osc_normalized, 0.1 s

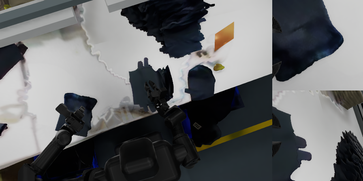R 444 -213 95, 90 11 -42, -3 -95 -30, 22. L 409 285 135, 39 4 -92, 44 -89 15, 47. Camera 194 -37 1432, 17 -6 -98, -33 -94 0

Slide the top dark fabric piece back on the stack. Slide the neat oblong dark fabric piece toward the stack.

[-0.002, 0.029, -0.009, 0.007, 0.039, 0.001, 0.53, 0.020, -0.018, -0.019, -0.009, 0.020, 0.033, 0.01]
